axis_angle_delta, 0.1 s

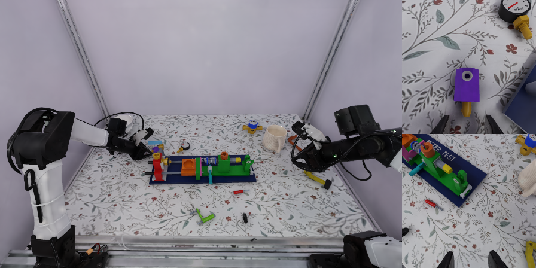R 249 -290 205, 50 44 -74, 66 -75 0, 33. L 457 274 25, 45 -54 -71, -76 -65 0, 33. Camera -173 6 660, 77 2 -64, 1 -100 -2

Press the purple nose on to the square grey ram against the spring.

right position: 0.0 0.0 0.0; rotation: -0.24 -0.72 0.65 0.1; gripper: 3.2
left position: 0.7 -0.3 -0.3; rotation: -0.10 -0.97 0.21 1.0; gripper: 3.3
